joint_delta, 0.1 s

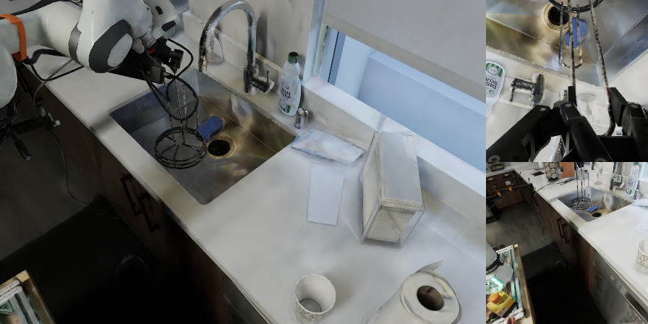R joints 19 4 2 -103 9 137 -16, 658 266 332, 44 28 -86, -52 86 1, 38. Camera 259 -501 932, 42 50 -76, 76 -65 0

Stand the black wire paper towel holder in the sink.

R522556509547463518555481
